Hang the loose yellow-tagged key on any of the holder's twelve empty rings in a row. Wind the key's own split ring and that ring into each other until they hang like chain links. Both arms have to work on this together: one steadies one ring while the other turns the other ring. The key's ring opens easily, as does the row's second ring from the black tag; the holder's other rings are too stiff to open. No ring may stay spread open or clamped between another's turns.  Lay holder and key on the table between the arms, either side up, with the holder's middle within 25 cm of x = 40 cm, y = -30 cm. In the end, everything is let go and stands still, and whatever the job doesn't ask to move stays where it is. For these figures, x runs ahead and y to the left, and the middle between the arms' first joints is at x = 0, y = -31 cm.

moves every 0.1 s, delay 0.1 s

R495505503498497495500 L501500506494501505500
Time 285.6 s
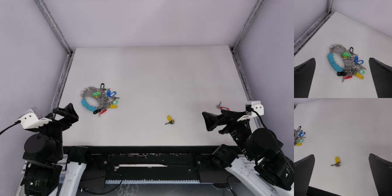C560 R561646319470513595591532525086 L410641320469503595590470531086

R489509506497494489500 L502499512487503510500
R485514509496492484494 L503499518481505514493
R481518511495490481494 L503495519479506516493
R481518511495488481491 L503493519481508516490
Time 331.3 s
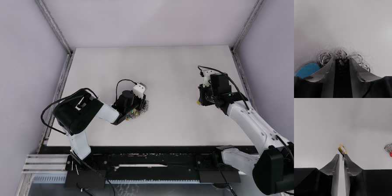C560 R562682352486577563598501521004 L488707368553544572580500441021

L506500503
L506500502
L504499501
L502500500
hold
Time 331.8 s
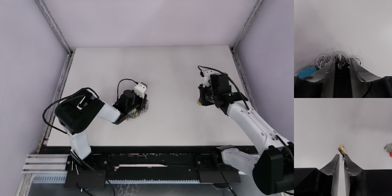C560 R562682352486577563598501521004 L490707368554544572580500440021

hold
hold
hold
hold
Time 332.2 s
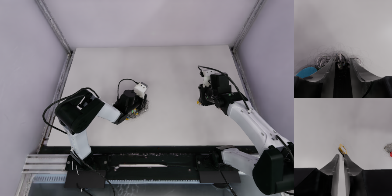C560 R562682352486577563598501521004 L490707368553544572580500440021

hold
L498498497
L496496494
L493494491
L491493488
L492493488500500499491
L495494489500500499491
L498496492500500499489
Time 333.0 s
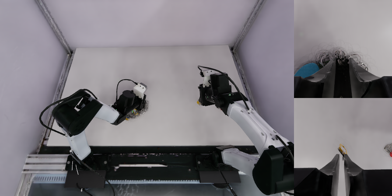C560 R562682352486577563598501521004 L489706367553545572580500440016

L499497492500500499495
L499497492500500499490
L499497491500500499494
L500498494
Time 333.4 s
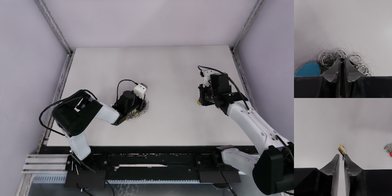C560 R562682352486577563598501521004 L489706366553544572580500440003

L501499497
L502500500
L503502502
L505503504
L506504506
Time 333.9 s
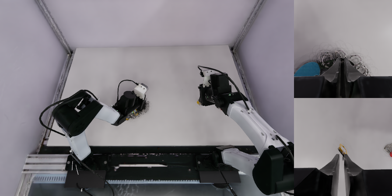C560 R562682352486577563598501521004 L490706366553544572580500440002

L504504505499500499514
L500504502499500500506
L498504501499500500509
L497502501
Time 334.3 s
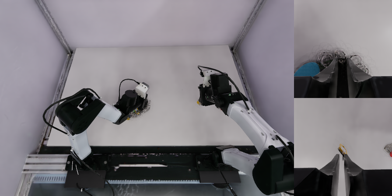C560 R562682352486577563598501521004 L491707368553544572580500440010

L496502502499500499510
L496502502499500499506
L495502503499500499510
L495502503500500499506
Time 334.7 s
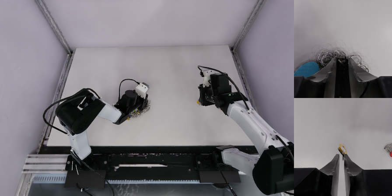C560 R562682352486577563598501521004 L491707368553544572580500440018

L495501503500500499505
L496501502
L497501501
L497501501
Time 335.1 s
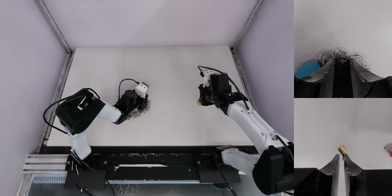C560 R562682352486577563598501521004 L491707368553544572581500441023

L497501501
L497501501
L498501500
hold
L499502498
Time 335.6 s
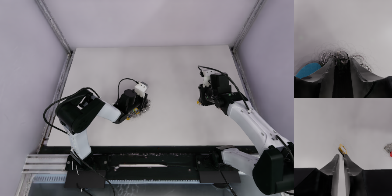C560 R562682352486577563598501521004 L490707369553544573581500441023

L499502498
L499501498
L499501498
L499501498
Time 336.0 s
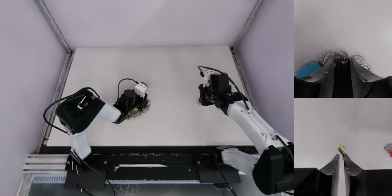C560 R562682352486577563598501521004 L490707369554543572580499441023

L499501499
L499501499
hold
hold
L499501499
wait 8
L499499500501500500500
L499498500502500499494
L499497500502500499494
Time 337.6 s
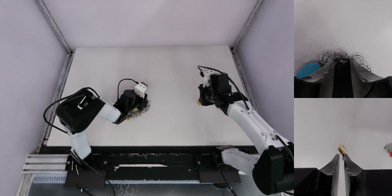C560 R562682352486577563598501521004 L490707369554543572580499440023

L500496501503500498492
L501495502504500498500
L501495502503500498494
L502494504503500498500
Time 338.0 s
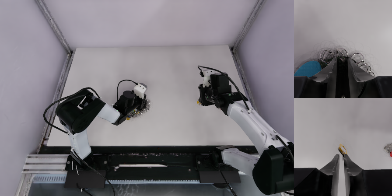C560 R562682352486577563598501521004 L490707368554542573580499440014

L502495504503500498495
L502495504503500498500
L502495504503500498500
L502496505503500498500
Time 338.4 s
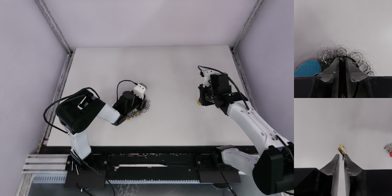C560 R562682352486577563598501521004 L490707368554542573580499440008

L502497504502500499493
L501498503502500499493
L500499502
L500499502
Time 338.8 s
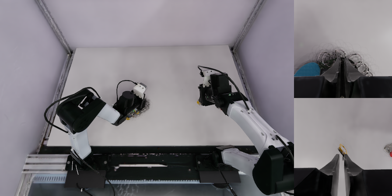C560 R562682352486577563598501521004 L490706369555540574580499441002

hold
hold
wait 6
L501499500500500500514
L501499500500500500507
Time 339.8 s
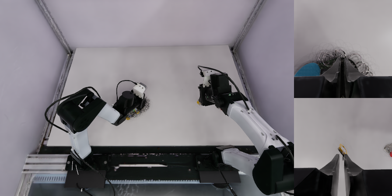C560 R562682352486576563598501521004 L490706369555539574581500441003

L501500500500500500511
hold
L500501501
L500501502
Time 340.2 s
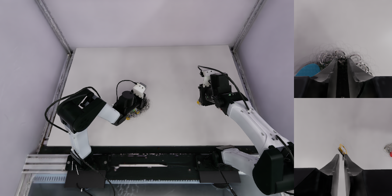C560 R562682352486576563598501521004 L490706369555539574581500441013

L501501503
L502500503
L502500504
L503499505
L503499505
L502499505
L501500504499500501495
L501501503499500501495
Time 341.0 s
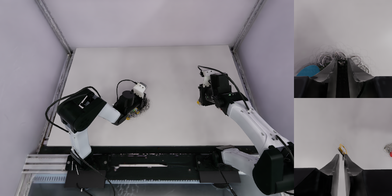C560 R562682352486576563598501521004 L490706370555538574581500441013

L501501503499500501494
L500503501
L499503499498500501494
L499503499
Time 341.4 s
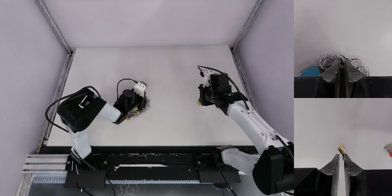C560 R562682352486576563598501521004 L491705371555538574581500441004

L498503498
L498503498
L498503498
L498503498
L498503498
L498503498
L498503498
L498503498
L498503498
L498503498
L498503498
L499503498
L498503499
L498503499
L499503499
L499503499
L498500498499501501499
L498497497499502501499
L498494497499503501499
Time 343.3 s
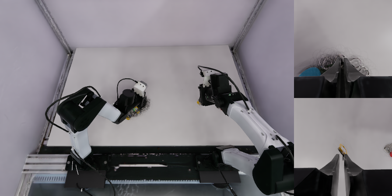C560 R562682352486576563598501521004 L491705371555539574580499440002

L499491496500504501499
L500488497501504500499
L501485497502505500499
L503482498503505499499
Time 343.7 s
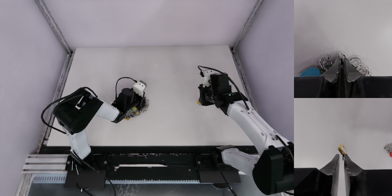C560 R562682352486576563598501521004 L489705370556542571579498439002

L504479499504506498499
L505476500505506497499
L506473501506506497499
L507474503507505496499
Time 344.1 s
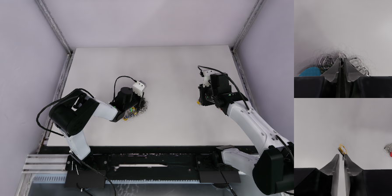C560 R562682352486576563598501521004 L488705368557547568577497437002

L508474505509504496499
L509474507510503495499
L509473508510502494499
L509473508510502494499
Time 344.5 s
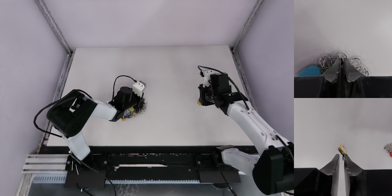C560 R562682352486576563598501521004 L488705367558548566576497435002

L509473508510502494499
L509474508510502494499
L508476508509501495499
L507479508508501495499
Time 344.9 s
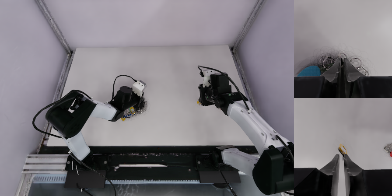C560 R562682352486576563598501521004 L488703367559547566575498434002

L506484507507500496499
L504488506505500496499
L503492504504500497499
L501496503
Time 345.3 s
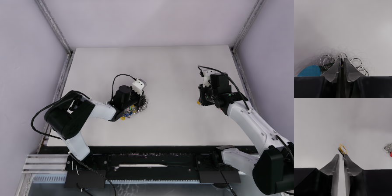C560 R562682352486576563598501521004 L489699369561541568575499434002

hold
hold
L499503499
L499504499
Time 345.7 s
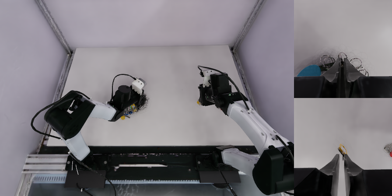C560 R562682352486576563598501521004 L490698370561538569575499434002

L499504499
L500504499
L500504499
L500504499
L499503499
L499503499
L499504499
L500503499
L500508500
L500512500
L500516501
L500517501
